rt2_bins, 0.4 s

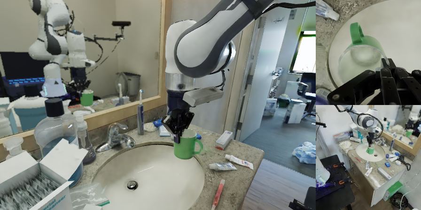R 531 67 128, -7 -1 -100, 4 100 -1, 5. Camera 239 441 409, 68 -65 -33, -68 -73 4

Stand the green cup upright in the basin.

0 137 160 111 129 132 134 254
